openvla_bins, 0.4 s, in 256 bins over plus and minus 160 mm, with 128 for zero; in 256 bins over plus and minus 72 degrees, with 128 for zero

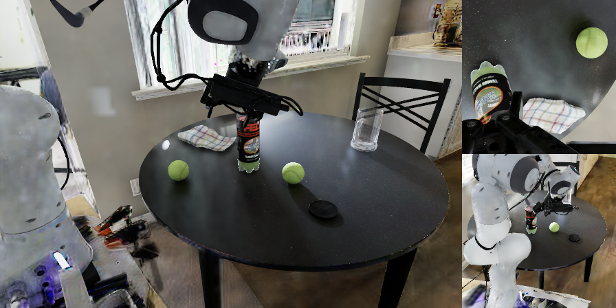R -10 -85 689, -26 56 78, -96 -25 -14, 88. Camera 490, -4 -89 -46

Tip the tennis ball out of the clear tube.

144 140 172 163 121 124 255
